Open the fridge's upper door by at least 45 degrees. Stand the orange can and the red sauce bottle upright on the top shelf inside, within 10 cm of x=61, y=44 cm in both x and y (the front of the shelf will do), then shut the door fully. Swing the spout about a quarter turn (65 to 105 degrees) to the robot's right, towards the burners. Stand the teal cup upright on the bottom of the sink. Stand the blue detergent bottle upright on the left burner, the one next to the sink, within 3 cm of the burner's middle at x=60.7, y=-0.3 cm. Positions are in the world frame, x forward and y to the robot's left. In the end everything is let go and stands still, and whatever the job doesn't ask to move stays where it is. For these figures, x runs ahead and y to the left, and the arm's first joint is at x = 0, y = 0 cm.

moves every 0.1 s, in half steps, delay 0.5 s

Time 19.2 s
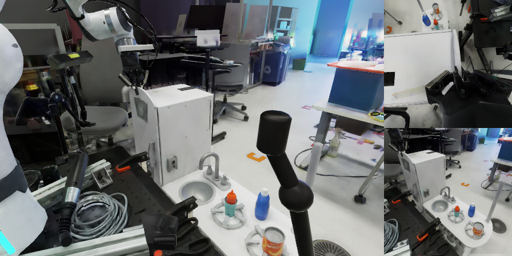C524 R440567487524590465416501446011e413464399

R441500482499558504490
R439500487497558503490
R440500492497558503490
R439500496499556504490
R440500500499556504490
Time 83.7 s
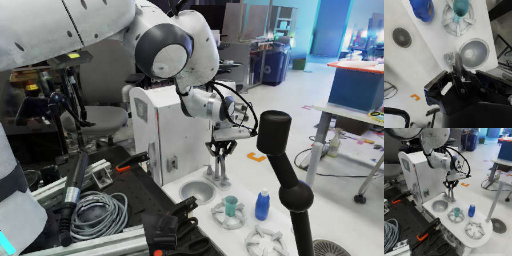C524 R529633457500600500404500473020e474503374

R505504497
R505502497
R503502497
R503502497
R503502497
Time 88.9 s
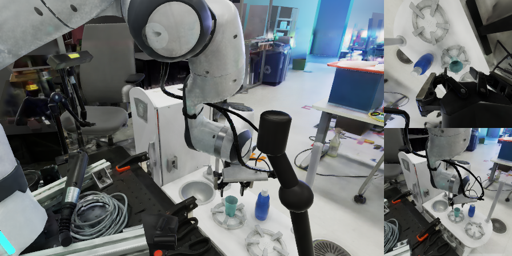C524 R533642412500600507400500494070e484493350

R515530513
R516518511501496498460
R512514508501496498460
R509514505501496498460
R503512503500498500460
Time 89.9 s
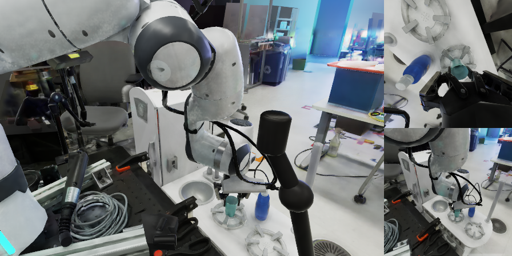C524 R534653414500600508400500494049e484502352

R498464499
R498452499
R499440498
R497442497
R497446497
R497454495
R495462495
R489468493
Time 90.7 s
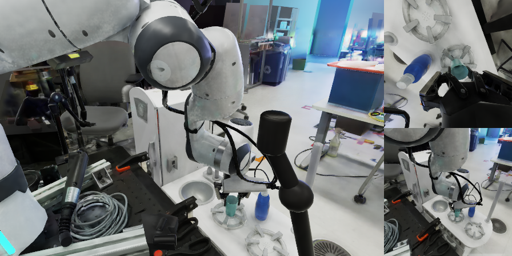C524 R534652414500600507400500493049e484501352

R484476489
R482486489
R486492492
R491498495
R498502501
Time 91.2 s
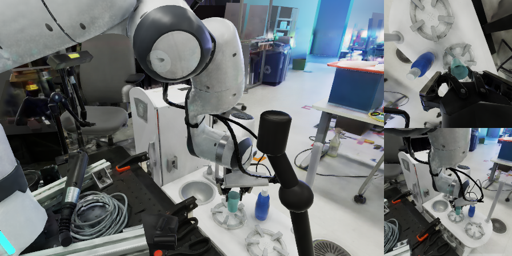C524 R536647415501600508400502493049e484498351

R501504502
R505504504
R505504504
R505504504
R505504504
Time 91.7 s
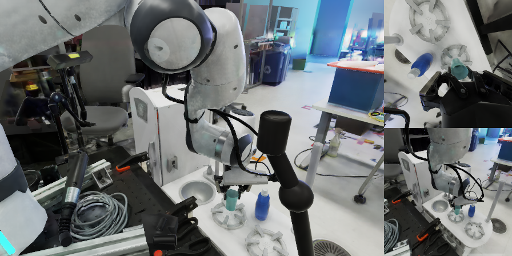C524 R534645413499600507400499494049e484495350

R505504504
R505504504
R505504504
R503504503
R501504502
R501506502
R499506502
R499504502
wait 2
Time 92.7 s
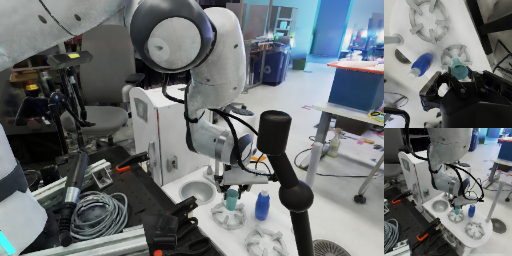C524 R534645413499600507400499494049e484495350

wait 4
R475492516499496498490
R450484532501494498490
R419482561501488498490
R399480580501484496490
R393486593499482496490
R396494600499482496490
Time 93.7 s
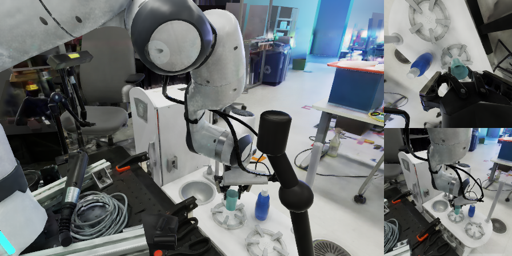C524 R534645414499600507400499494049e484495352

R408514601499482496490
R418532600500482494490
R442562583500484494490
R460586568500488494490
R484606543499492496490
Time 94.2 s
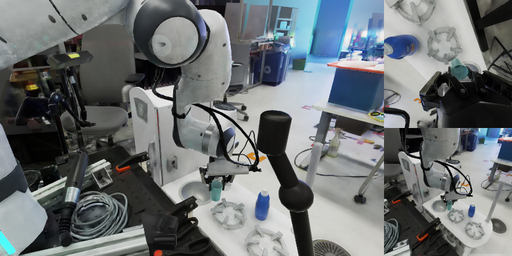C524 R516645431497600508401498486049e480495361

R499618525501494496490
R512606510501496496490
R518592503502496494490
R520570503502494494490
R519552505502494494490
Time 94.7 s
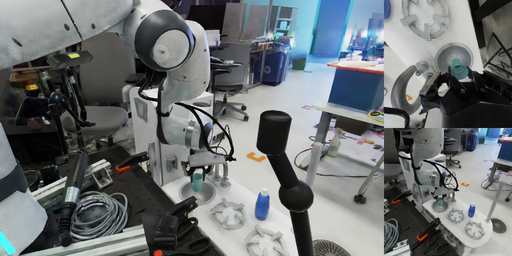C524 R501653447496600506402498478049e475502373

R517532507502494494490
R515518506502492494490
R512510503501492496490
R508506500501492496490
R505506497499494496490e494504507
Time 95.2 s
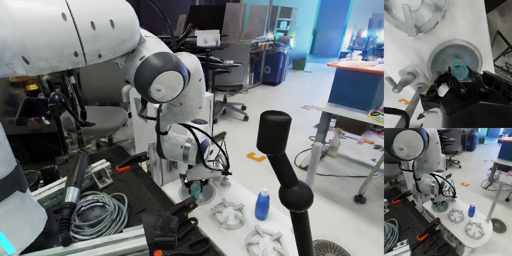C524 R501669448496600506402498479049e472517375

R505506497499494498490e494502507
R504504499501494498490
R502504499
R501504496
R501504496
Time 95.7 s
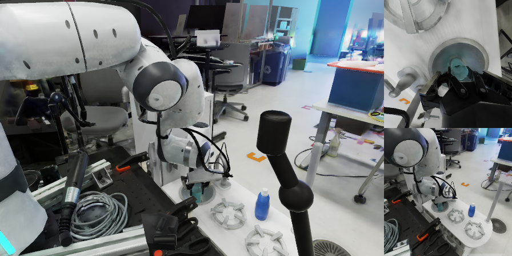C524 R502671449497600507402499479049e472520376

R501504496
R501504498
R499504498
R499504498
R499504498
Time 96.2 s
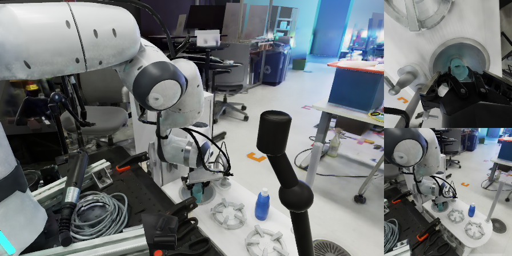C524 R503671449498600507403500476049e471520376

R497504497
R497502497500500500524
R497502497500500500524
R497502497500500500524
R497498503500500500516
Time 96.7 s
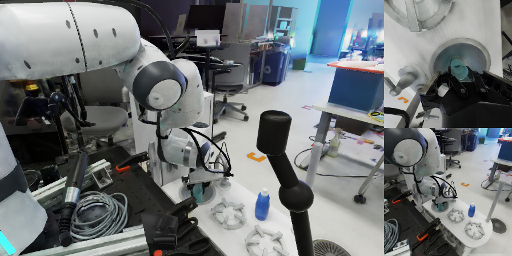C524 R503671449498600507403500476049e471521376

R498474508500500500508
R500454508
R501428502
R499408496
R500386479499506502500
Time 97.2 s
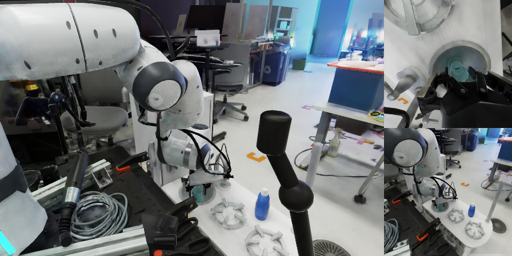C524 R503673447498600506403500476072e471520376

R501370465499510502500
R511370437499518502500
R520376412498524501500
R541388389498534501507
R555398374498542501507
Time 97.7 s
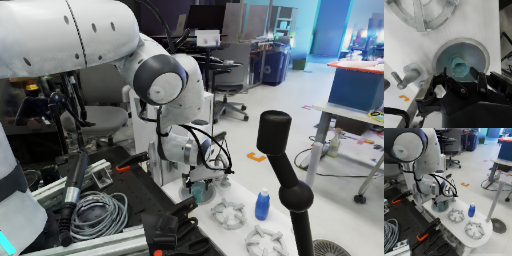C524 R505665450500600508403502475072e472514376

R581406381499546502505
R596412392499546504500
R613414415501544504500
R622418432498542506500
R622422449498538508500
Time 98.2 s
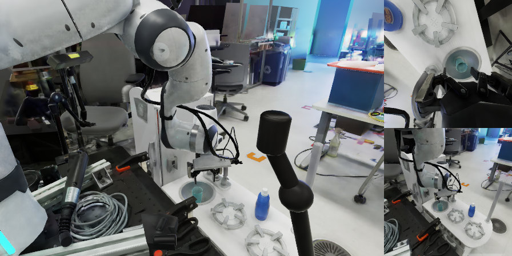C524 R514648439502600508401503490079e476498370

R625428462498534508500
R619436467500530508500
R615446465500530506500
R593472470502524507500
R578496474502520507500
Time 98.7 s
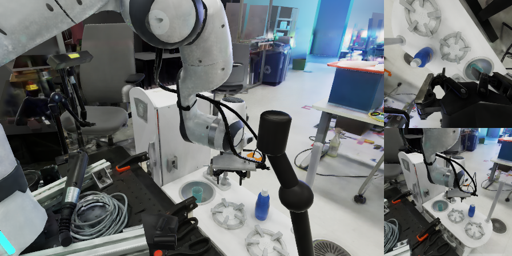C524 R538635421505600508402503519079e480489358

R550532485502514507500
R533554494502510507500
R516548502503504505500
R507532504
R505512505
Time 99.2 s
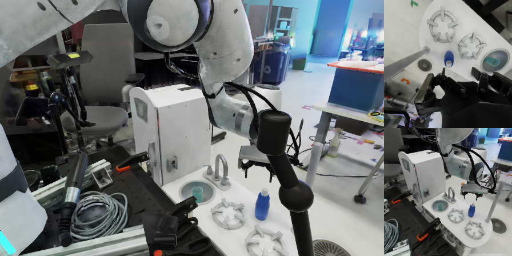C524 R560626414506600507407503537079e482491353

R505496505
R505490505
R503490505
R499494502
R497498497
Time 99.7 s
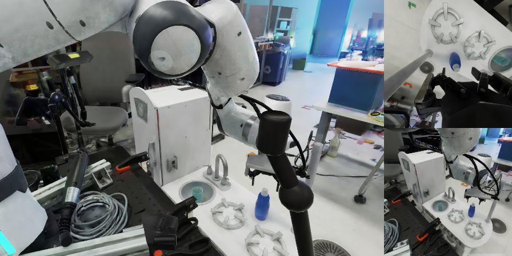C524 R563634412505600508409501540079e484498352

R497500495
R497502495
R499502496
hold
hold
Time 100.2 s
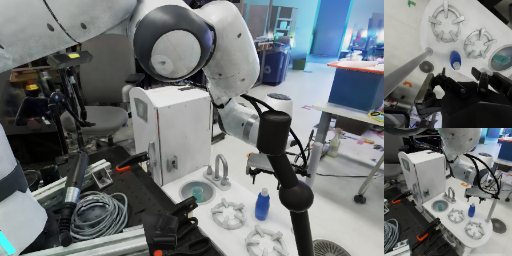C524 R564632414505600508408501540079e484499352

hold
hold
hold
hold
hold
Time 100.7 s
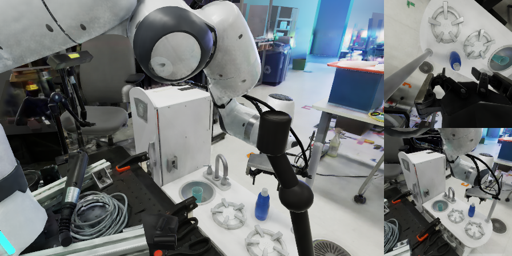C524 R564633413503600509408500540079e484501352

R502522501498502499500
R501546502
R503572505
R506590510
R509592511
R514588510
R518568509
R519550507
R517528505
R516514502
R514504502497500497460
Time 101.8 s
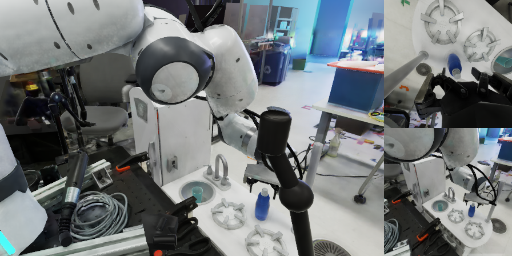C524 R562646414502600509409498541079e484510353

R510502501497500497460
R508502500497500497460
R504504501497500497460
R502504501496500499460
R500502500498500499460
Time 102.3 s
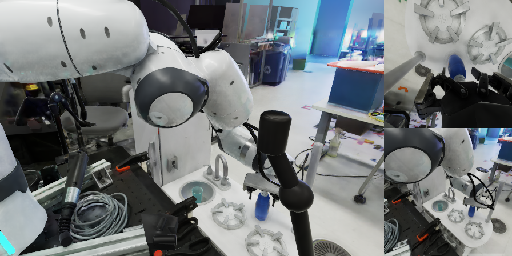C524 R564652415503600509409499541075e482519355

R500496500500502500460
R501488498500502500460
R499470498500502500460
R499452498
R499438498
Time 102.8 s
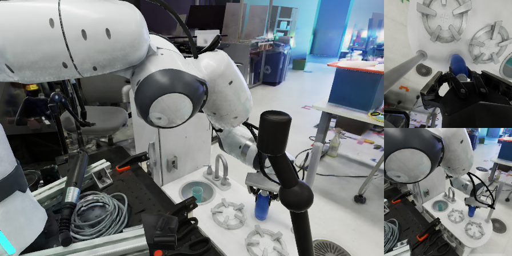C524 R565652415504600508409500540043e482519356

R495430496
R489444493
R484460489
R481474486501504504490
R479484486501504504490
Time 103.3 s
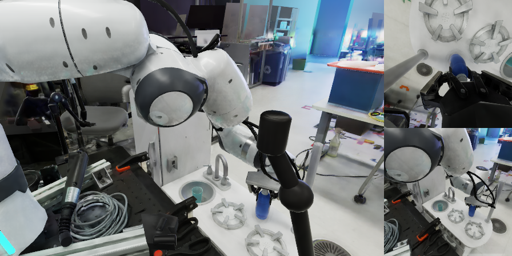C524 R566649416505600508408501540043e482518356

R481486486501504504490e504462495
R482486491e502466499
R478494496
R475504501
R476512504
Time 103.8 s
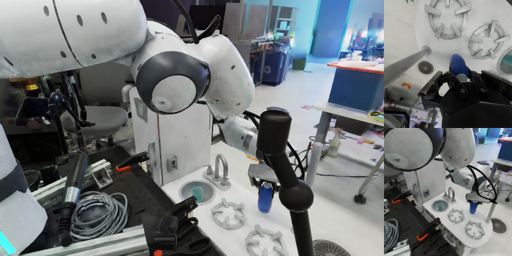C524 R567644416505600507409502541043e483513356

R484514504
R495512503
R503506503
R507502504
R507500506
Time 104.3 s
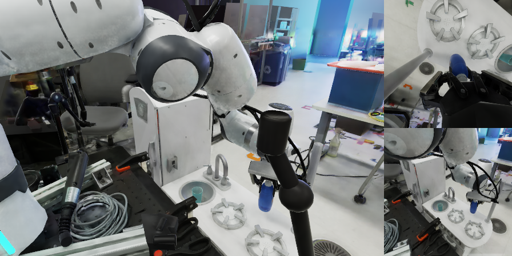C524 R565641414504600508409500542043e483508355

R507500506
R507500504
R508502502
R504502501
R502504501
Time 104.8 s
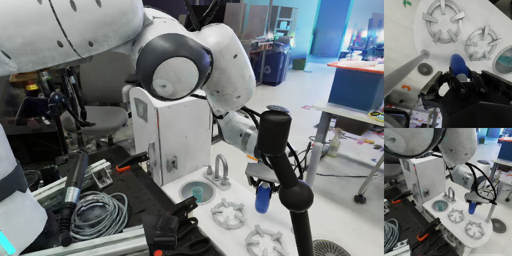C524 R564642414503600508409500542043e483508355

R500506500
R500506500
R474496503
R450486507499500504490
R427476509
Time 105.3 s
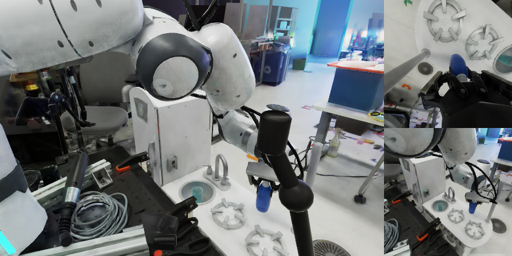C524 R565642415504600508409500541043e483508356

R409466506497500503490
R399460499
R393460489495500503490
R393466481
R395474475
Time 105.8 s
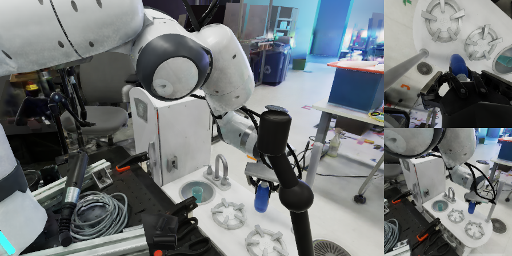C524 R561643416503600508409499540043e483506356

R404488471497500497490
R412498472
R428506474499500496490
R442512478
R459512482
